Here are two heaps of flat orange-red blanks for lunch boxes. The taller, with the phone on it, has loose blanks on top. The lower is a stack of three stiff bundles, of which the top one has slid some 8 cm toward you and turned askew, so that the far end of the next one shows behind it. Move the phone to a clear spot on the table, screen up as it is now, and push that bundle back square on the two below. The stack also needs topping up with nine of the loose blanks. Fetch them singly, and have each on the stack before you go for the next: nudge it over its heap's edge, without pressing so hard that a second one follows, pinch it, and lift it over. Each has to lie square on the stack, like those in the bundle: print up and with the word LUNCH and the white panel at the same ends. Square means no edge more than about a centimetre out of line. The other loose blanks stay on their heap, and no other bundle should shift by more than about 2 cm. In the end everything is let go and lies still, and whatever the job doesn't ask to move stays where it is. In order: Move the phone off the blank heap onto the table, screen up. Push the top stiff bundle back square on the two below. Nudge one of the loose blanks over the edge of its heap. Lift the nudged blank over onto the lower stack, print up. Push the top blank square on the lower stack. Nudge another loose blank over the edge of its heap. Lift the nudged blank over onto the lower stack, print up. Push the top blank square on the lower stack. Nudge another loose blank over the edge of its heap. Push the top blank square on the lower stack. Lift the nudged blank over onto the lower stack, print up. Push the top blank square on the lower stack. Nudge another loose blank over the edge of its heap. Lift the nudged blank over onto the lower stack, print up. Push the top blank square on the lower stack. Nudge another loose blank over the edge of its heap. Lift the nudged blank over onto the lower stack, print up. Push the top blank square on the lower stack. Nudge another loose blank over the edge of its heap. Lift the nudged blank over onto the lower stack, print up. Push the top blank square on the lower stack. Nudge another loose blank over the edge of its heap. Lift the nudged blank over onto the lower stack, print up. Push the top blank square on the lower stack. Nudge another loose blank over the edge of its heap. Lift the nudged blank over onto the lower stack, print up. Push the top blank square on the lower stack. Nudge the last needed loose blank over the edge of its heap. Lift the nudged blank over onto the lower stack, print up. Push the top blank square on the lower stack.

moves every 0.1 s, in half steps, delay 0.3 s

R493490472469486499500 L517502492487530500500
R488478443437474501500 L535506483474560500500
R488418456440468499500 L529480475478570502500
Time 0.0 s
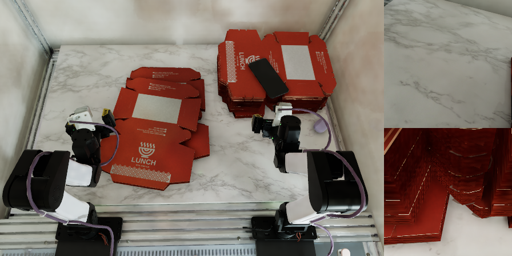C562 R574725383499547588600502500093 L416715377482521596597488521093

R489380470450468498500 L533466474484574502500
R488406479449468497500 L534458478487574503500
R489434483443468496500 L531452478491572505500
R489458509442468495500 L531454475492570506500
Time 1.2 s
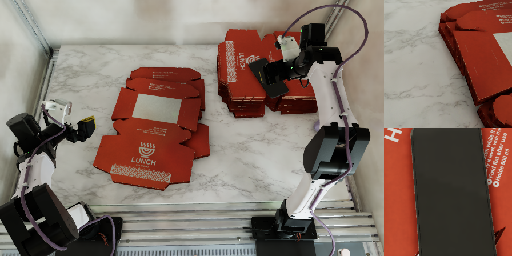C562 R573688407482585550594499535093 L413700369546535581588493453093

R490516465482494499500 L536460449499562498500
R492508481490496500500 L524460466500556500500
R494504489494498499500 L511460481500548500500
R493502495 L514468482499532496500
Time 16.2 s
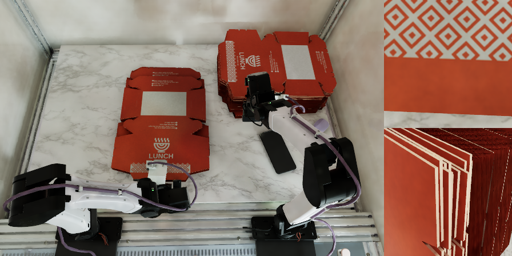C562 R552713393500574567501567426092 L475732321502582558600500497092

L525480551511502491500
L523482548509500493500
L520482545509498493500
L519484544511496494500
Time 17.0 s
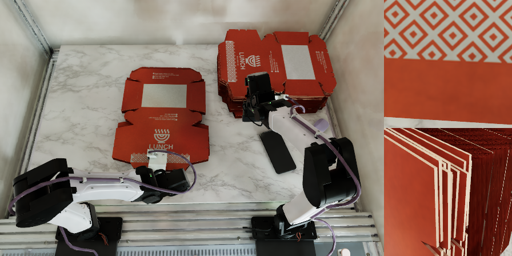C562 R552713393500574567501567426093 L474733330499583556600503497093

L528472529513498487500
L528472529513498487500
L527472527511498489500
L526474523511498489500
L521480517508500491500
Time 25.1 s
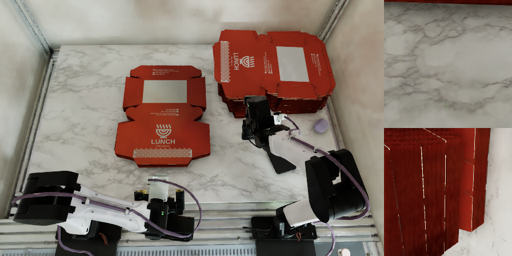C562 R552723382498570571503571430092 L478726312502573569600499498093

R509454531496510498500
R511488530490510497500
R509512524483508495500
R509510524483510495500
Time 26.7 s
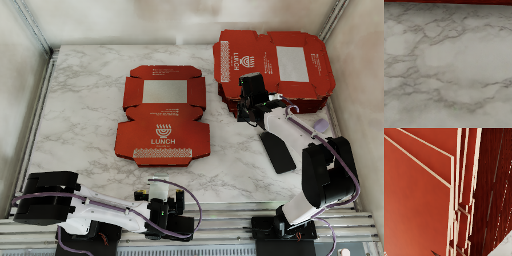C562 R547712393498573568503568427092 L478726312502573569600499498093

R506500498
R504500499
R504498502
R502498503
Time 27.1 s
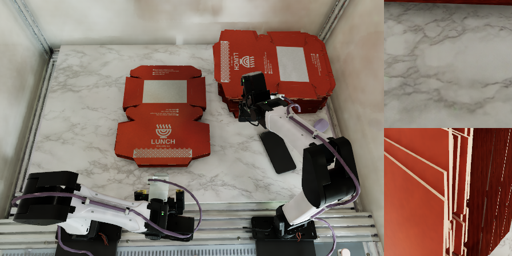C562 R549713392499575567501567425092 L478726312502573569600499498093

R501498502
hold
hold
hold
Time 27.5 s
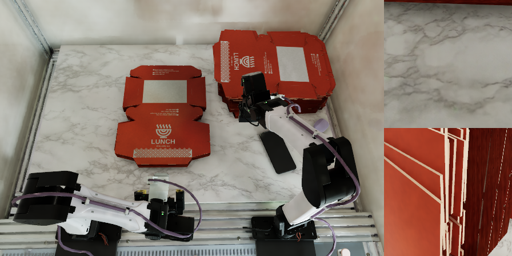C562 R549713392500575566501566425092 L478726312502573569600499498093

hold
R496498514504500502500
R493498526
R490498536505498503500
R488500543505498503500
R493516523
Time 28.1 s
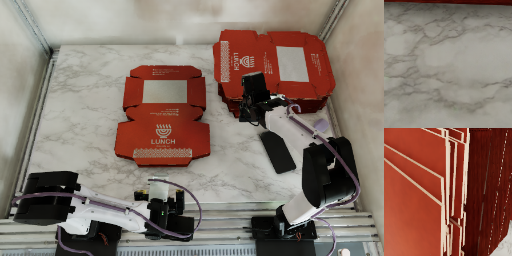C562 R549713393501575566501566425092 L478726312502573569600499498093

R495532507501498502500
R491526489502498503500
R490522475501496502500
R489520463
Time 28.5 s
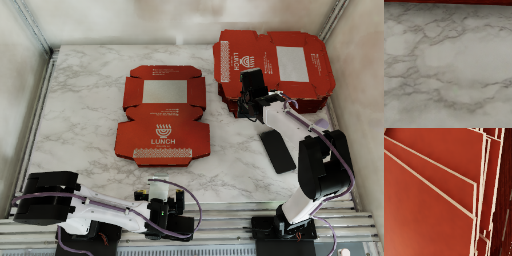C562 R549713397501574568501568426092 L478726312502573569600499498093

R488510459
R487496454506498501500
R489492450506498501500
R492496448
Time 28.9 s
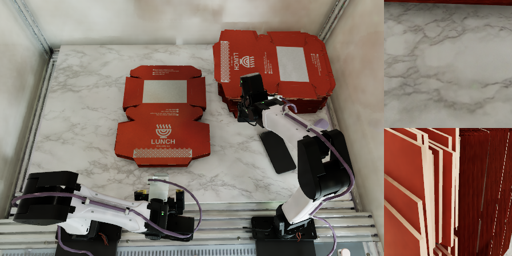C562 R550718394501575566501566425092 L478726312502573569600499498093

R496498447
R498504446500498500500
R497506444497498500500
R493468465504498502500
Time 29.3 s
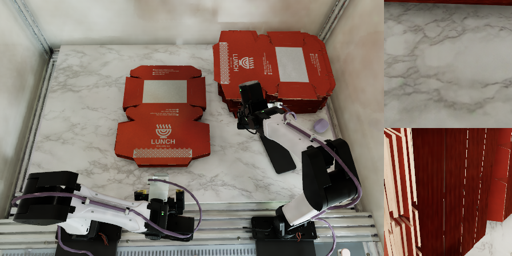C562 R549718387502575567502567425092 L478726312502573569600499498093

R490434480511498504500
R486426496532500508500
R479428509553500512500
R469444509562498514500
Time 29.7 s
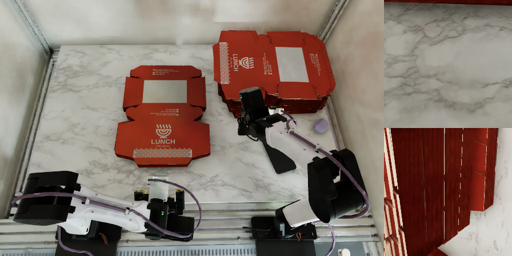C562 R549716382501574568502568426092 L478726312502573569600499498093

R465456507564498516500
R459456512563496519500
R454450516567494521500
R456448512569494522487
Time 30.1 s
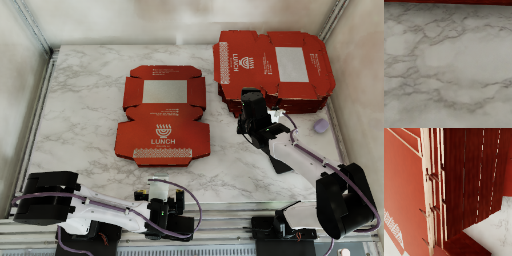C562 R547709382499559580499580441092 L478726312502573569600499498093

R457452506567492521487
R463460501562492520479
R470460501558492518486
R476484501541494511479
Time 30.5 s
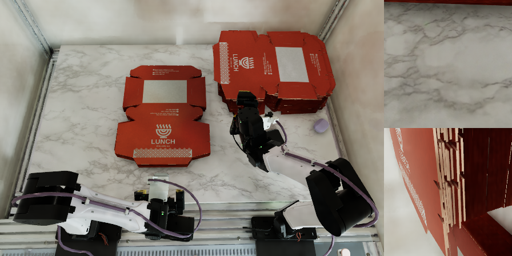C562 R541708383493537593494593463084 L478726312502573569600499498093

R478508502527494505486
R485500497518494501493
R488490491514494502500
R490478487514494502500
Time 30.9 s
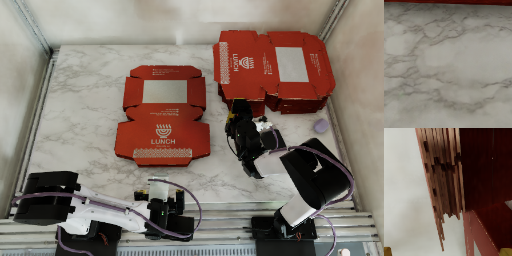C562 R537711385491519598489597480057 L478726312502573569600499498093

R492484486510494500500
R492492486506494498500
R492498486503494498500
R493498488503494498500
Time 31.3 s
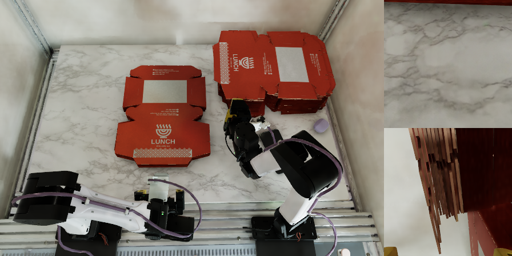C562 R537711386490515598488598484053 L478726312502573569600499498093

R494496492
R495496497
R494498499
R494500499
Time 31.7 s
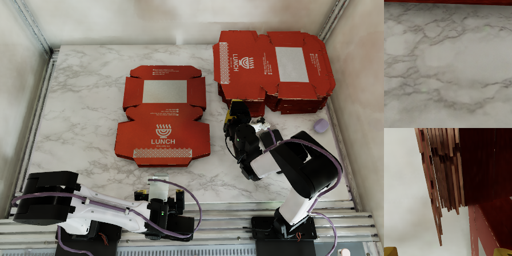C562 R536710385489513599489598486053 L478726312502573569600499498093

R496502498
hold
hold
hold
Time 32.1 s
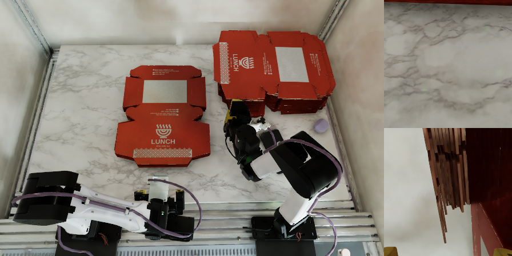C562 R536710385489512599490599487053 L478726312502573569600499498093

R512518493475502491518
R525536483454506483518
R538532480440506481521
R540528483435506482512
R547534488428508483510
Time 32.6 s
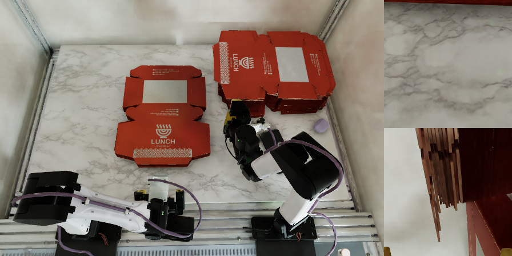C562 R536711384488517598492598482066 L478726312502573569600499498093

R553544486422508482505
R553550484420508482506
R554548481421508484500
R551532490430508489506
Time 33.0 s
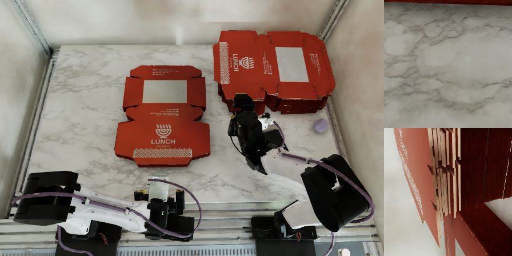C562 R540709383491540591498592460084 L478726312502573569600499498093

R547522501439508490500
R535516518458508495500
R523504533476506496500
R515514529486504496500
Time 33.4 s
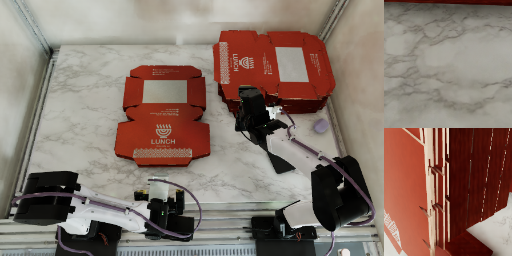C562 R546710386496564576501577436091 L478726312502573569600499498093

R511520527488504494500
R512516516489504493500
R513506510493504495500
R517498505495506497500
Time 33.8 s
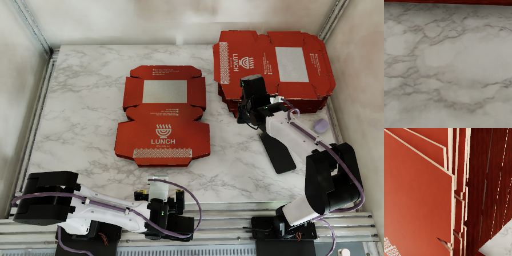C562 R547711391497572570501570428092 L478726312502573569600499498093

R515496503495506497500
R517496505495506497500
R517496505495506497500
R517498502495506497500
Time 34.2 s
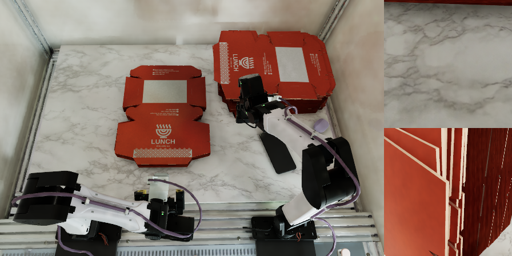C562 R547713392498573568502568427092 L478726312502573569600499498093

R513506497495504497500
R509508495
R506504498
R506500501
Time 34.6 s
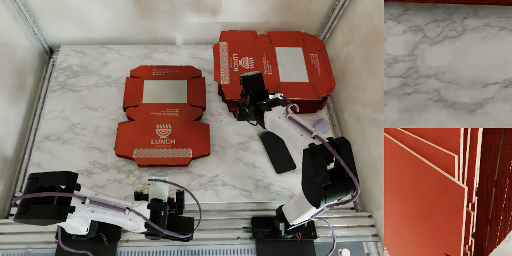C562 R548712393499574568501568426092 L478726312502573569600499498093

R504496502
R502496503
R502496503
R500496503
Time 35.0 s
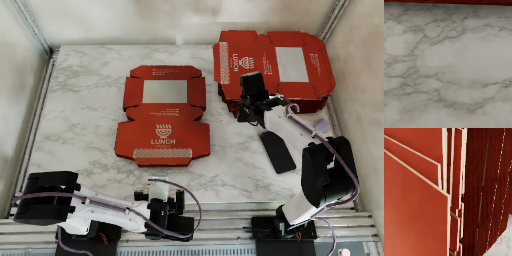C562 R548713392500575566501566425092 L478726312502573569600499498093

hold
hold
hold
hold
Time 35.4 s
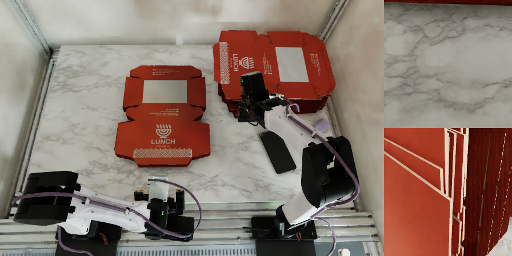C562 R549713392501575566501566425092 L478726312502573569600499498093

R497498515504500502500
R495500527507500502500
R496504537507500502500
R497504538507500502500
R499514524
R498526507504498502500
R494520489
R493518475503496500500
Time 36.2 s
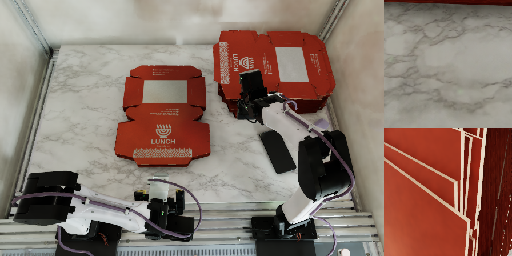C562 R549715396502575566500566425092 L478726312502573569600499498093

R492518461
R490510452504498499500
R492496445506498501500
R492496438
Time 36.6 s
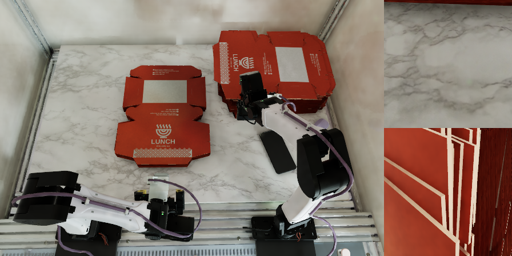C562 R549717396502574567500567426092 L478726312502573569600499498093

R496502434500498500500
R498508433497498500500
R494470454503500500500
R492434473510500503500
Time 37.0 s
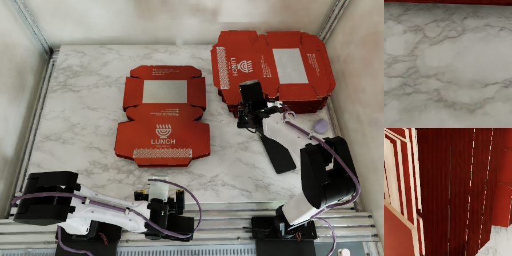C562 R549718389502574567502567426093 L478726312502573569600499498093

R487424493532500508500
R479424506552500515500
R471438505562498517500
R464450503563498519500
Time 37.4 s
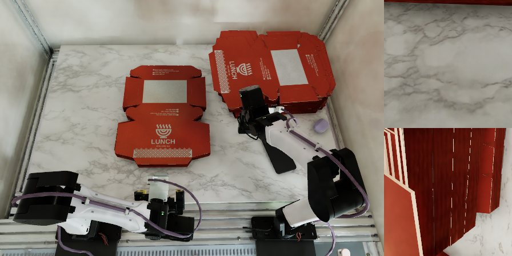C562 R549714384502572569502569428093 L478726312502573569600499498093

R457452506565496520500
R453448509569496522500
R455444505570494524487
R458446502570494524487
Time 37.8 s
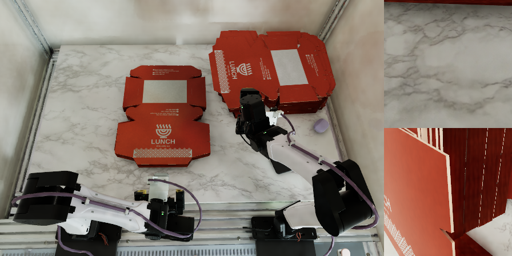C562 R546710383498555583499583445093 L478726312502573569600499498093

R463456498563492522479
R468460495559490520486
R473482495541492513479
R478502497526492507485
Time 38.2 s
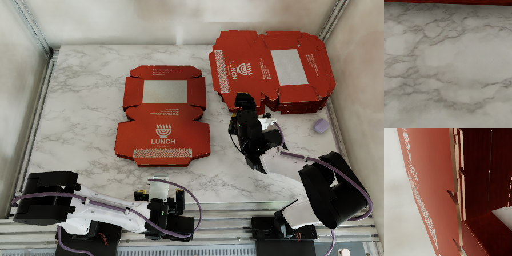C562 R540709384493532595493594468077 L478726312502573569600499498093

R483494495519494505492
R487486490515494503500
R490478487512494503500
R492482486510494503500
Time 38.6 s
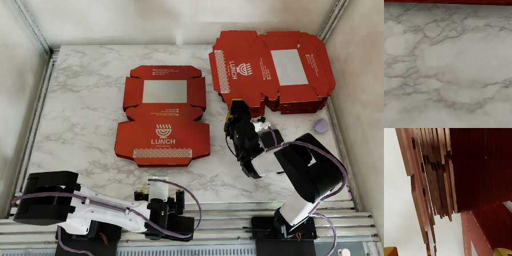C562 R537712386490519598490598480053 L478726312502573569600499498093

R492490483507494499500
R492492483507494499500
R493494488506494501500
R495494494
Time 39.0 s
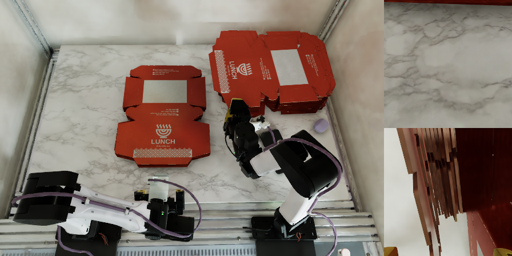C562 R536711386490515598489598484053 L478726312502573569600499498093

R496496498
R496500498
R496504498
R496506498
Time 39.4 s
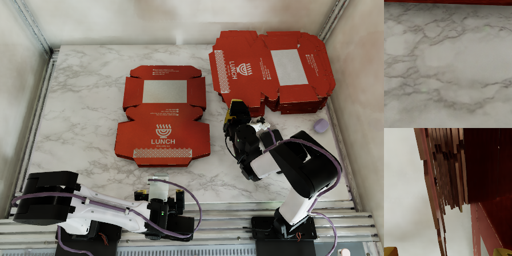C562 R536710385489512599489598486053 L478726312502573569600499498093

R496504498
R497504500
R497504500
hold
hold
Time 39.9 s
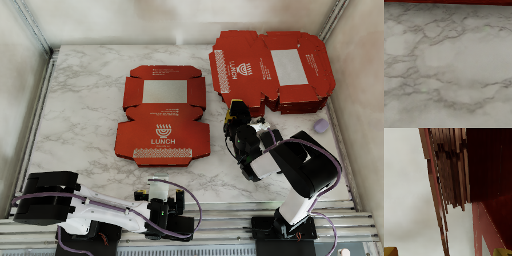C562 R536710385488512599489599487053 L478726312502573569600499498093

hold
R504488515509500483494
R508474529518498465494
R507472528519498472464
R507466525516500488467
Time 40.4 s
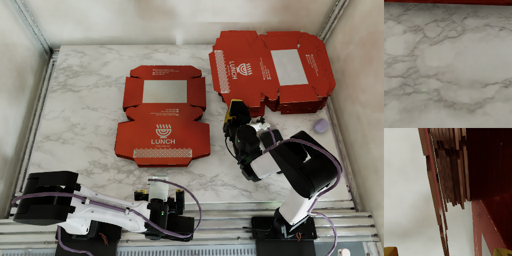C562 R536710385488512599490599487051 L478726312502573569600499498093

R506462518517502499470
R507462512518504504485
R507456512518504504500
R509462511513504500500
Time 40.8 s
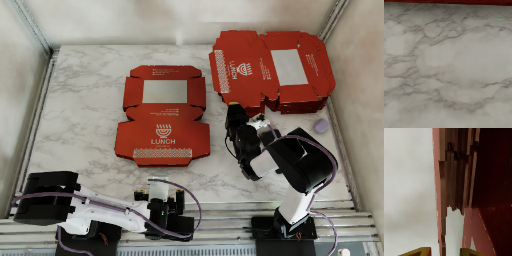C562 R535710386486510599502600490009 L478726312502573569600499498093

R503444510513500500500
R495422509514496502500
R482426486511476501500
R472442464506458501500
